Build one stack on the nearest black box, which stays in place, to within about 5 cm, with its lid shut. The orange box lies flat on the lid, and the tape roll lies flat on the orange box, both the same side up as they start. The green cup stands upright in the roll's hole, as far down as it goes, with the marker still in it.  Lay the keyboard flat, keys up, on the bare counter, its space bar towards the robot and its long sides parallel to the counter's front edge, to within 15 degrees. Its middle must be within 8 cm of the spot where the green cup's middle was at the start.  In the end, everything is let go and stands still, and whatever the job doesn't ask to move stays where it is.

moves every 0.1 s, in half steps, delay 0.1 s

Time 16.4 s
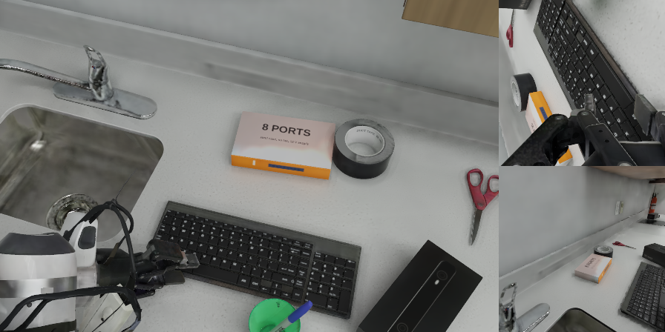C554 R476689339575558530446581479041e428560248

R562466580529556520505
R581492583532568524505
R590514588532574526507
R589528592532578528500
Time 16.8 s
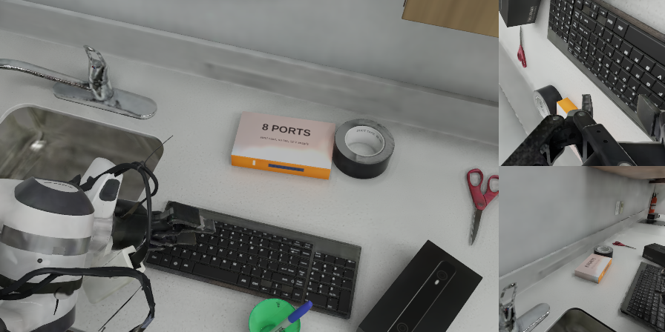C554 R484680351576562521436576507047e430560251

R587532594532578528505
R585532594532578526500
R585528594534578525500
R583526595534578523500
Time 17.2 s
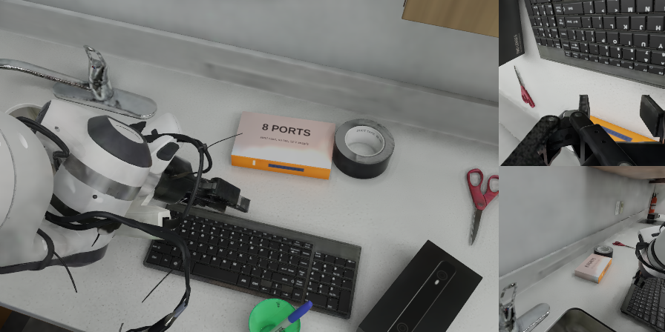C554 R497682364570572505434561544052e439562269

R581526595532578524505
R579524595532578524505
R577524596532578526506
R577524596532580526500
